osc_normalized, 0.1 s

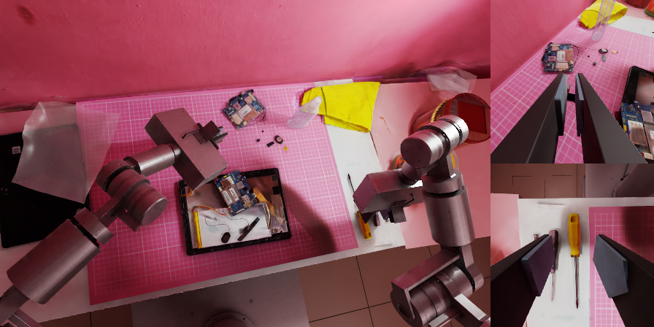R 311 -348 62, -38 0 -93, 1 100 0, 41. L 541 -19 69, 37 -68 -64, -88 -48 0, 8. Camera 317 78 743, 21 -21 -95, -18 -97 17

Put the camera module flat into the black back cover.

[0.000, 0.000, 0.000, 0.000, 0.000, 0.000, -0.01, -0.001, 0.009, 0.009, 0.000, 0.000, 0.000, 0.90]
